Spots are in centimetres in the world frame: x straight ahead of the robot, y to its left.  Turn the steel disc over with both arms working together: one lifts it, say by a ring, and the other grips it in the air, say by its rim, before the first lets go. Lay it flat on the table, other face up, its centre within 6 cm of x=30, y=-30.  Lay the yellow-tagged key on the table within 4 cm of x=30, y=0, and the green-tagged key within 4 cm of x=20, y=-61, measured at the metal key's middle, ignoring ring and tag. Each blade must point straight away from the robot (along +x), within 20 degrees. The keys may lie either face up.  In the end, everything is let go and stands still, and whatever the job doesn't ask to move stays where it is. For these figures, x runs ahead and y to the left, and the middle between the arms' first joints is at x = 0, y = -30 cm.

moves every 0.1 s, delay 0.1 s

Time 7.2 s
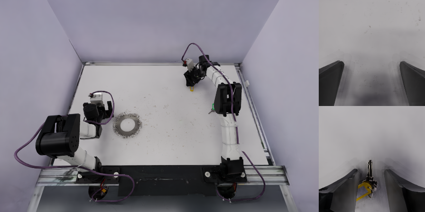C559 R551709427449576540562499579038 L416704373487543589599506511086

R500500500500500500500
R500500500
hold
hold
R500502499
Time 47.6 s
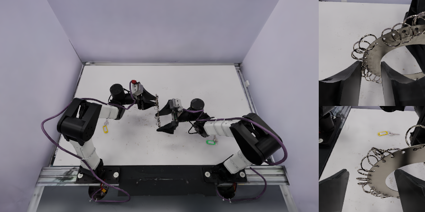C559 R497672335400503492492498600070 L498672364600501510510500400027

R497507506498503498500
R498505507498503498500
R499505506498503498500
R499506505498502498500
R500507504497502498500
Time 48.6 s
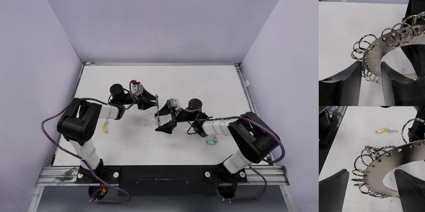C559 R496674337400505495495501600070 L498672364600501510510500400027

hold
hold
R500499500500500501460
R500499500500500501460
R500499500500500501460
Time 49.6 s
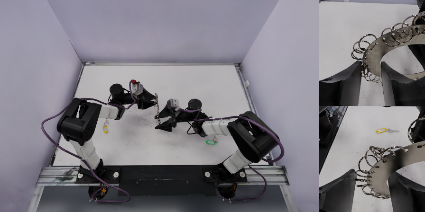C559 R496674336400504494494500600046 L498671365599500511511500401027

L500501497
L501501497
L500501497
L500501497
L500500498
L500500498
L500500498
L500501498
L500501498
L500500498
L500501498
L500501498
hold
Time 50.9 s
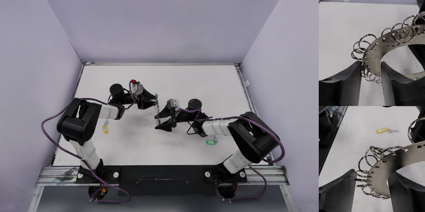C559 R496674336400505494494500600046 L498671365599500511511500401027

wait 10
L500501499499500500538
L500501499500500500538
L500501499500500500535
R500499496500497501490 L499499507500496499500
R500498495501496501490 L498498511500494499500
R500498495501496501490 L498499510500494499500
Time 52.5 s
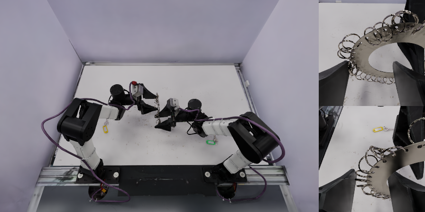C559 R496674338400505498498501600046 L499671361600500505505501400064

R500498495501496501490 L498500509499495500500
R500498495501496501490 L498501508499496500500
R500498497501497501490 L499502506498497500500
R500498498 L499502504
L500502503
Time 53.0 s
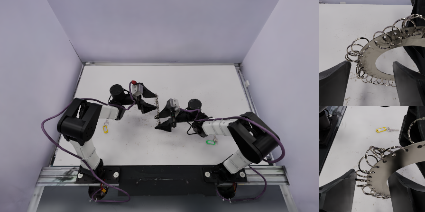C559 R496674336400505494494501600046 L498671363600500509509501400064

L493502501
R500499502 L486502499
R500500502 L472501498500495500500
L460501494500490500500
L466498492501491500500
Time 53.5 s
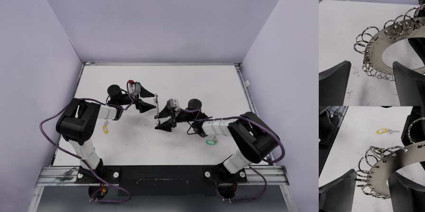C559 R495674336400504494494500600046 L493673365599501514514498401064

R499503503497502498490 L466488493504489500500
R499505504495504496490 L465486496505486500500
R499506504494504495490 L466490495504486500500
R498509506491506491490 L461493497503483500500
R496509507488508487490 L460494498503482501500
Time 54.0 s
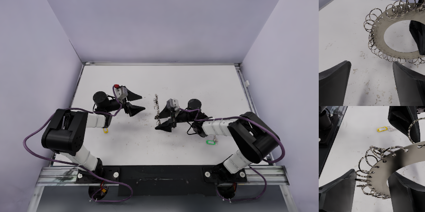C559 R496675336400506494495503600046 L479671362595500532532497405064

R496507508489509487490 L464496498502484501500
R497507507489509485490 L462494498503483501500
R498511504489509483490 L460495498502482501500
R498512503490508484490 L463500497500483501500
R499513502491508482490 L461499497500483501500
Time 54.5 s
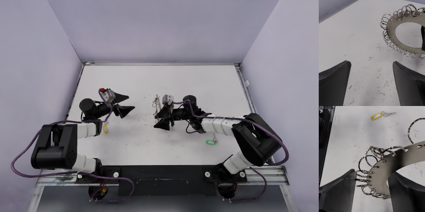C559 R494679340403522503507519598046 L461668361583499556556499417064

R501514502491508481490 L461499497500482501500
R501510502493507482490 L465502496499484501500
R502511501493506481490 L462501496499483501500
R503514500493506479490 L460501497499482501500
R503514499494505481490 L463504497498484501500
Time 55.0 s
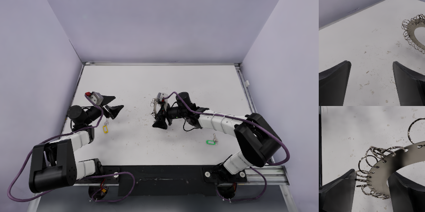C559 R494681341408539507518526595046 L448665361570498571571500430064

R503519498493505477490 L476505497498489501500
R505525498491505474490 L492507498498496501500
R506528497491504470490 L499508498
R508527496491504468490 L500507498
R511527494492503467490 L501507498
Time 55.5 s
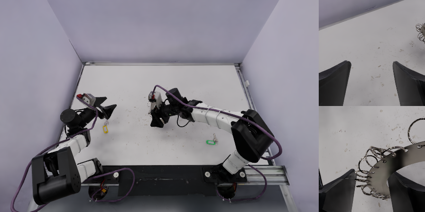C559 R492685343422562509531527591046 L440665361560499580580499440064

R513527493493502466490 L501506498
R516527492494501465490 L501505498
R517526491494500464490 L501503499
R519524491495499464490
R520523490495498463490
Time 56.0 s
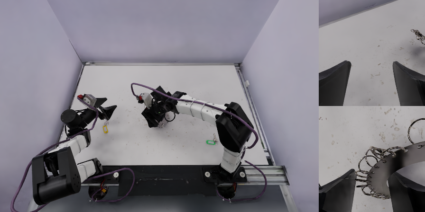C559 R490692344446584506542520589046 L440666360560500580580500440064

R523522489496497463490
R524520489496496462490
R526519488496495462490
R527516488497494462490
R528519488497494468490
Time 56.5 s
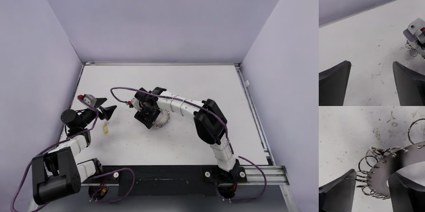C559 R488698345473596503544509589046 L440666360560500580580500440064

R529520487497495474490
R529518488497496480490
R525514491498497484490
R520509492499497487490
R518509492499497489490
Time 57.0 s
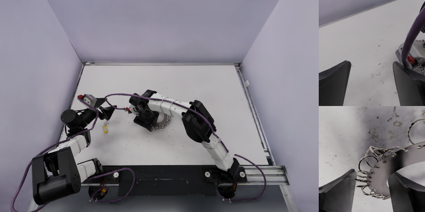C559 R490705344490600501543503590046 L440666360560500580580500440064

R517509491498497489490
R517511491498497490490
R516514491498497490490
R516514491498497491490
R516513491498497491490
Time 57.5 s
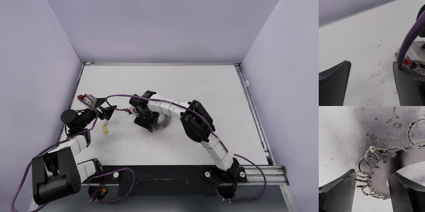C559 R491707345492600501543502590046 L440666360560500580580500440064

R516511490498497491490
R516508491498497491490
R517507490498497491490
R517506490498497490490
R517506490498497490490
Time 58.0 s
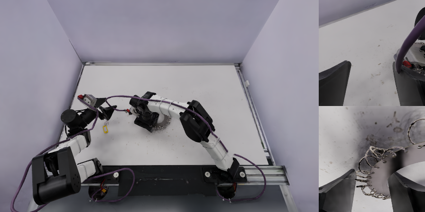C559 R491709345492600502542502591046 L440666360560500580580500440064

R515504490498498491490
R514503491498498493490
R511502493498499495490
R507500496498500497490
R505500497
